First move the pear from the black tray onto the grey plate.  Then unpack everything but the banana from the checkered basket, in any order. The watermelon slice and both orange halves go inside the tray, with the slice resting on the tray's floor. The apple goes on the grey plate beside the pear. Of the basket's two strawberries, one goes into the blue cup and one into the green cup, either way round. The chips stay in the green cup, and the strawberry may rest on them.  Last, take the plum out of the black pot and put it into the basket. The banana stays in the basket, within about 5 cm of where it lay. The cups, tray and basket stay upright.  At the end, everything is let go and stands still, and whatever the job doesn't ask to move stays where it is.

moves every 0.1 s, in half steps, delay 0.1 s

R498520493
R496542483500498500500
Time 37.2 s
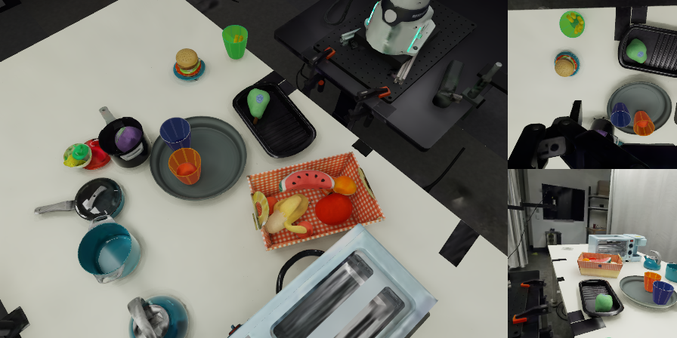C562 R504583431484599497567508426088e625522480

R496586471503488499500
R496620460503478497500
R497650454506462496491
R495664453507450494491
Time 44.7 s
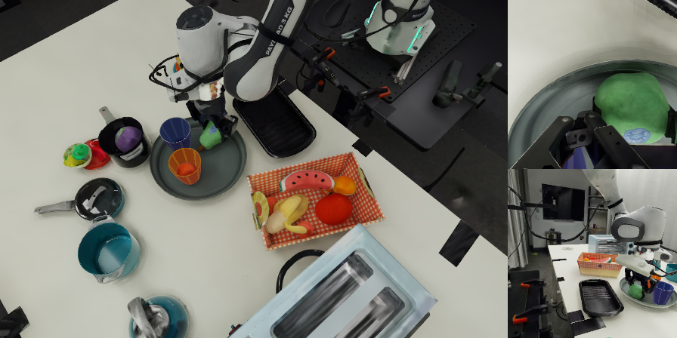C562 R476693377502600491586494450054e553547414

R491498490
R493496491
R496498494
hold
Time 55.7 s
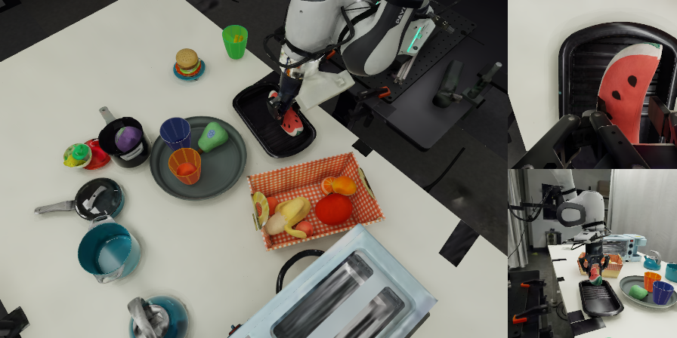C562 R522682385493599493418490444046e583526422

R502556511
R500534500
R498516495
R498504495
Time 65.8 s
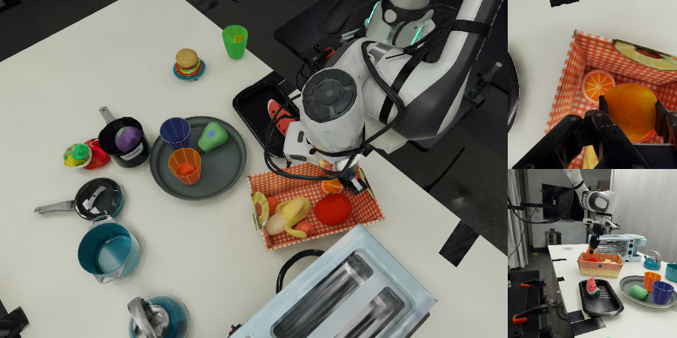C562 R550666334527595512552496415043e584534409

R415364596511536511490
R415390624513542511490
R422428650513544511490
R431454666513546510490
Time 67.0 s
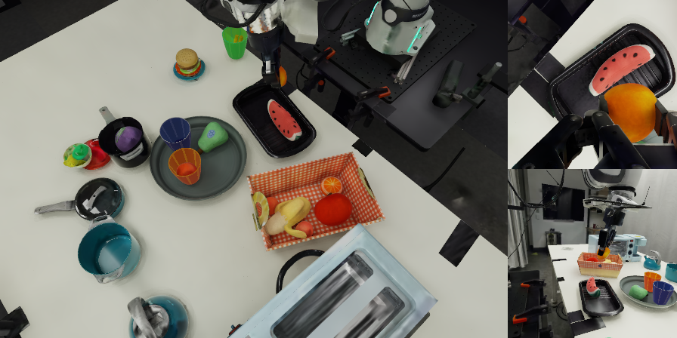C562 R514651393521598504492506400043e582519444

R477626603505534509490
R480642578505528504490
R484644545506516502490
R483644526506508502490
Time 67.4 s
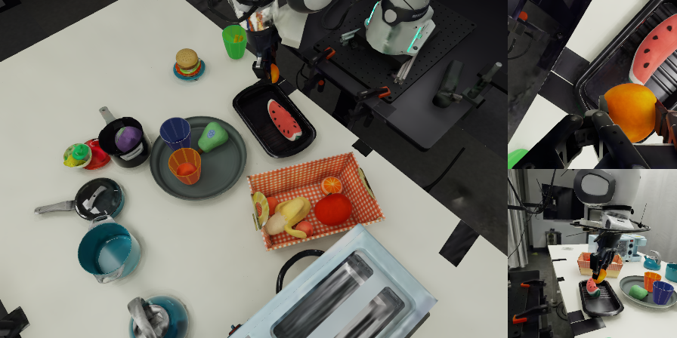C562 R511669408518598500474504403043e578521440

R483626511508502501490
R484610502506500500490
R481582499
R480560496
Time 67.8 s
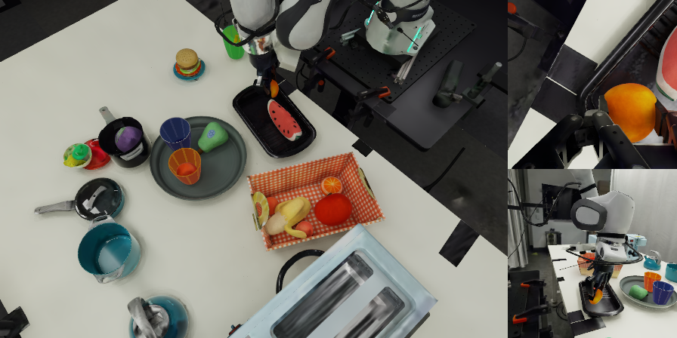C562 R512685411517598501472506404043e569528428

R480534496
R481516495
R482504491
R483500489
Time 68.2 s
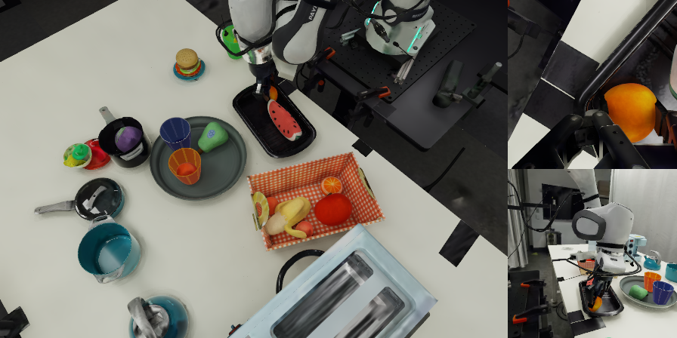C562 R512693412518598503472508404043e565532423

R485500490
R488502493
R493502497
R498504499
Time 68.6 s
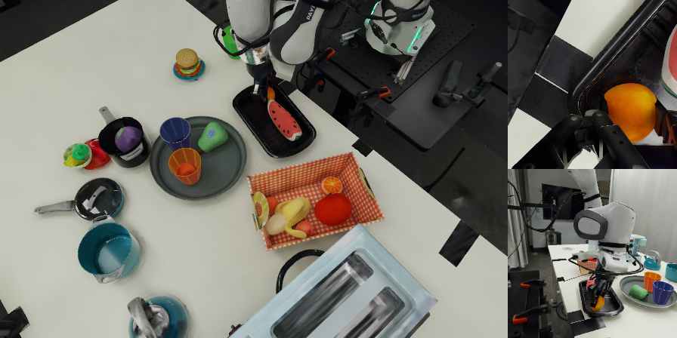C562 R510692411517599502472507404043e565533422

hold
hold
hold
hold
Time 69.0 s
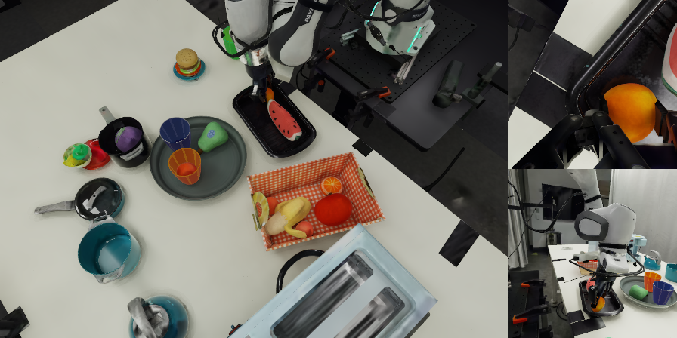C562 R510693411517599503472507404043e564533422

R503496499
hold
hold
hold
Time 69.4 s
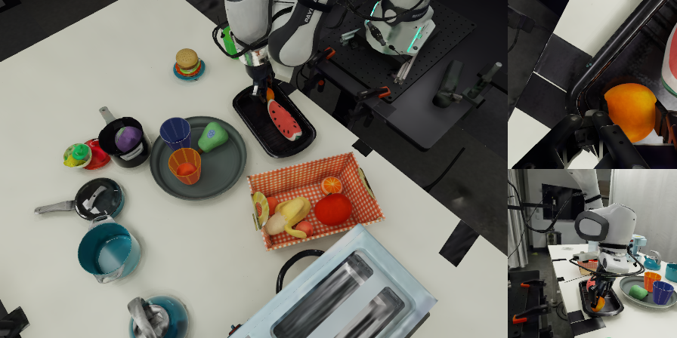C562 R510693411517598502472507404043e564533422

hold
R501496503500500500524
R499496502500500500524
R499496502500500500524
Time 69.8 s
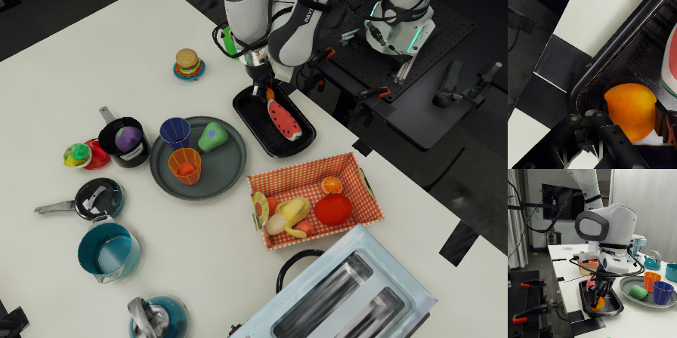C562 R510693411517598502472507404046e564533422

R499496502500500500517
R499496502500500500508
hold
hold
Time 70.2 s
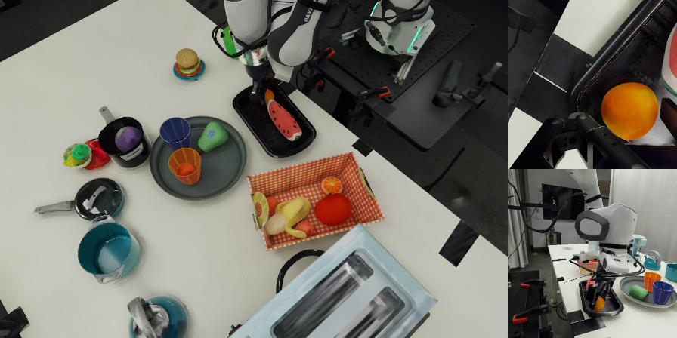C562 R510693411517598502472507404067e564533422

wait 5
R503474503
R504448506
R497408501
R495378496
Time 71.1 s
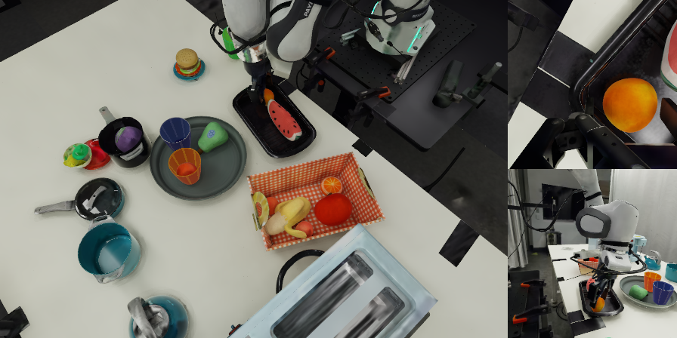C562 R509689412518598503473508404067e566531424

R509376465497500503517
R526384439494498504517
R553410396491488505515
R572434365489480506505
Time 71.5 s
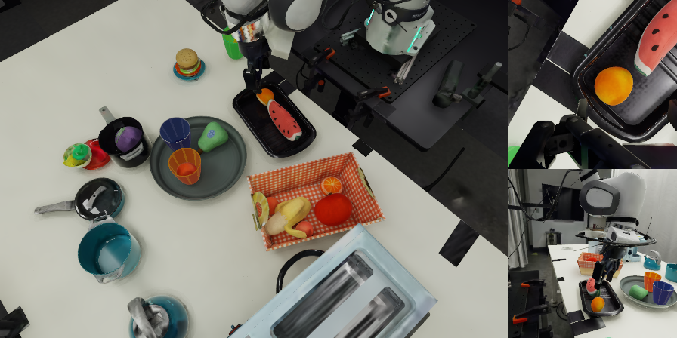C562 R507672407517599501476505403082e574524434

R585460344486474509500
R592478336485470511500
R590492336484468513500
R588502335483470515500
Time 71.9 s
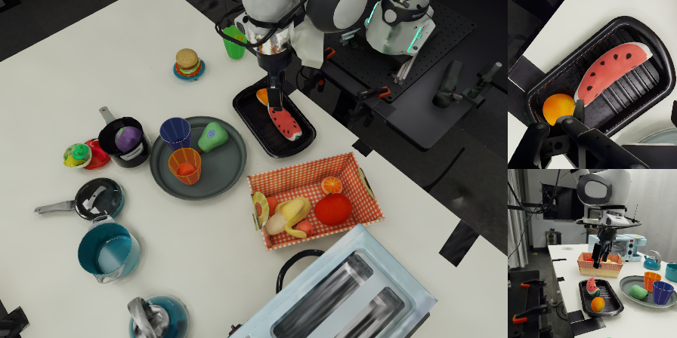C562 R519664384514599496492497400084e581520437

R586510334482470514500
R583516333481468516500
R579526331483468517500
R576534328483466517500
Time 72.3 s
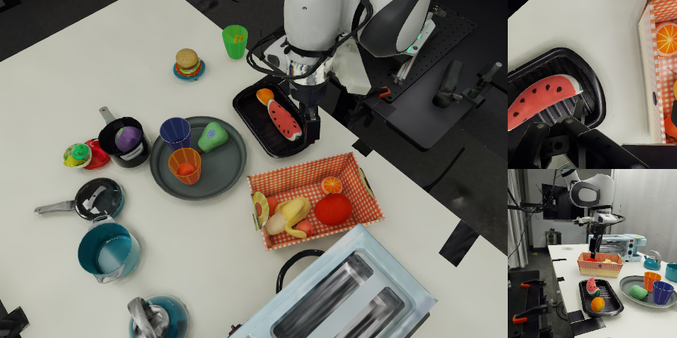C562 R533662360509599489511488401084e585521433

R569542336488472515500
R563548344489478511500
R545550374493488508500
R533550399495496507500
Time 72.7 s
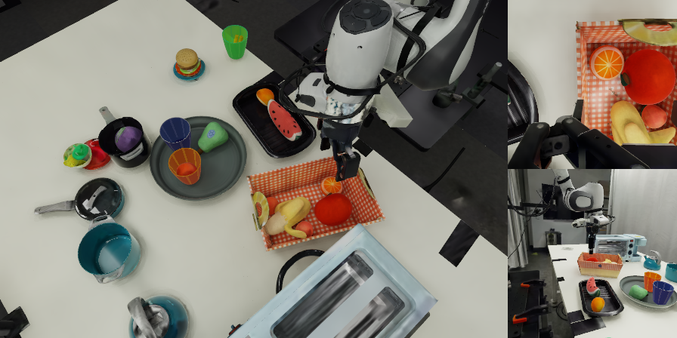C562 R545664338505599484527483405084e587524424

R515542433
R506532457
R503524471497506501500
R502518477497506501500
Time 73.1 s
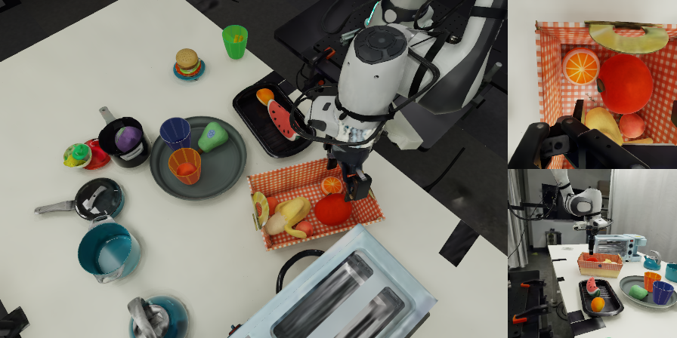C562 R548668330504599484531483406084e587527417

R504516480497506501500
R503516482497506501500
R504516484
R505514487
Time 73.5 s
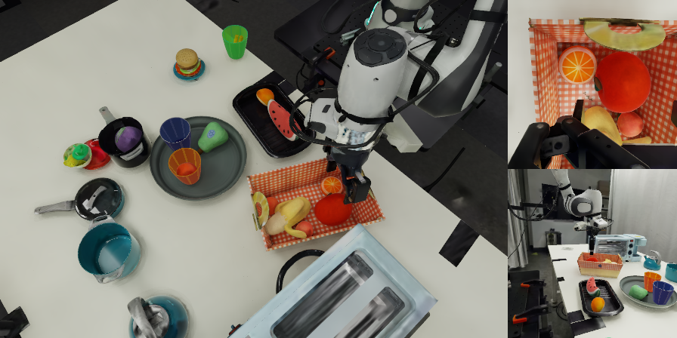C562 R548669329504598483530483406084e587528416

R504508491
R501502496
hold
R499494502
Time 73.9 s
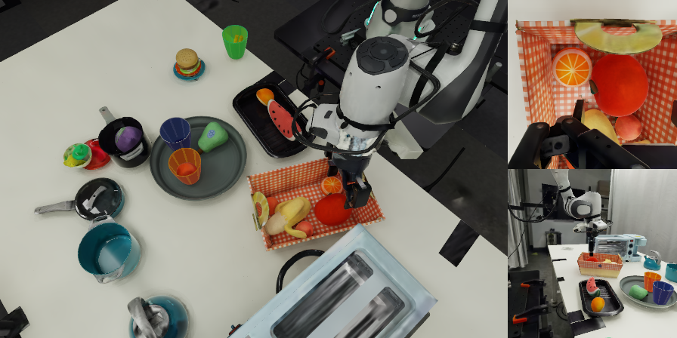C562 R549671327503598483528483406084e587529414

R499496502
R499496504
R500496504
R500496504
R500496504
R500496504
R500496504
R499518497
R497538490503502499500
R497566486
R497590480
R497596475
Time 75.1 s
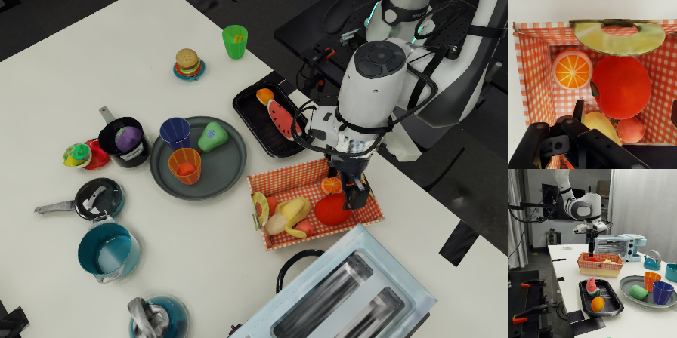C562 R549674327504599483527483405084e587531412

R495594474
R494576478
R495558481
R493538484
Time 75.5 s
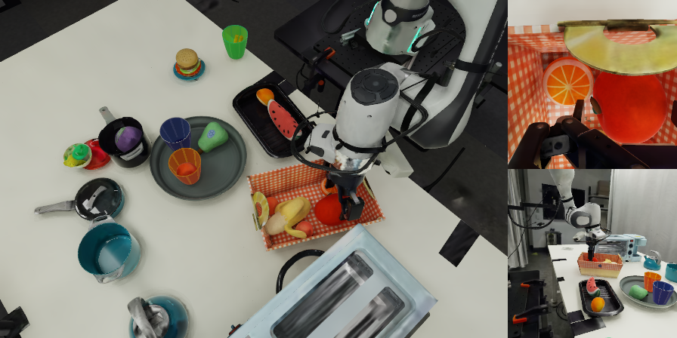C562 R549685326503599484526484405084e585537405

R494522487
R496514488
R495510490
R497512490
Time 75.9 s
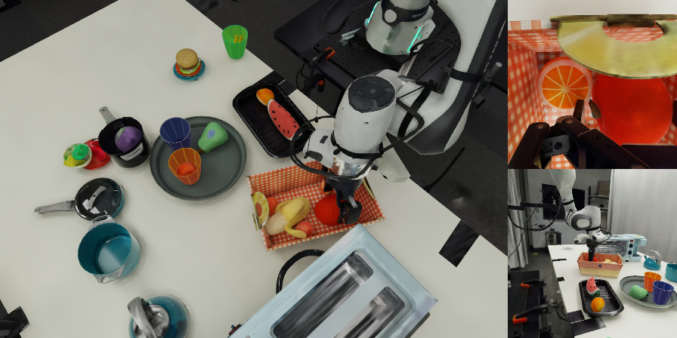C562 R549687325503599484525484405084e584539403

R498512493
R498512495
R497510497
R497506497
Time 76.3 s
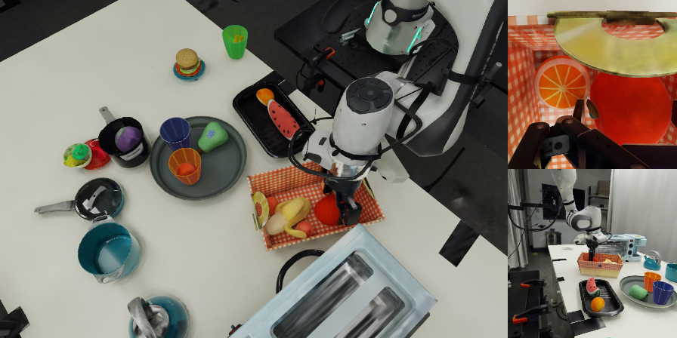C562 R549688324504599484527483405084e583539402

hold
hold
hold
hold
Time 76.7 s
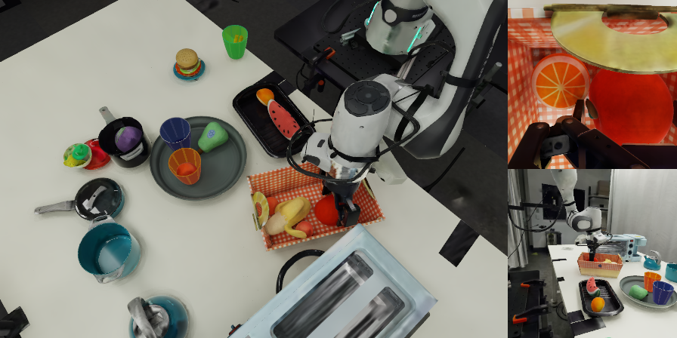C562 R548689324504599484527483405084e583540402

R501498503500500500460
R501500503500500500460
R501500503500500500460
R501500503500500500460
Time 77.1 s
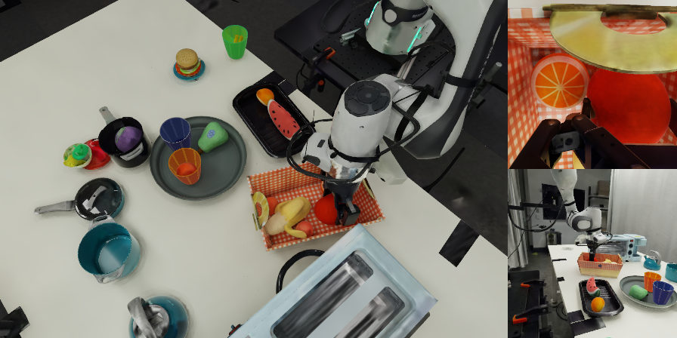C562 R548689324504599483527483405067e583540402

R501500503500500500460
R501500503500500500460
R504474506500500500460
R505450510
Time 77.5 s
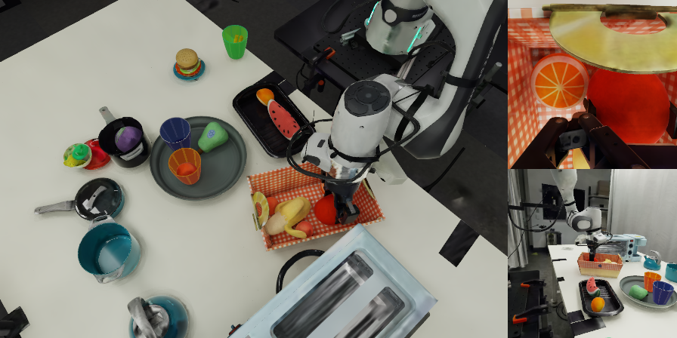C562 R548689324504599483527483405062e583540402

R501410513
R501376520
R474356539504508500490
R450350558507518498490
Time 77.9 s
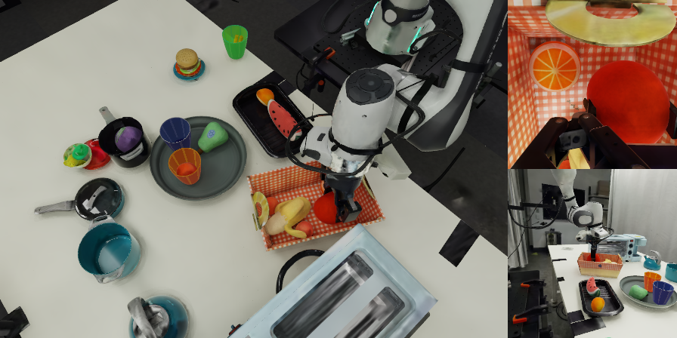C562 R547682322503598481528481406062e584537405

R412366577510530497490
R387388591511540498490
R366418596513546499490
R357442597514550497490
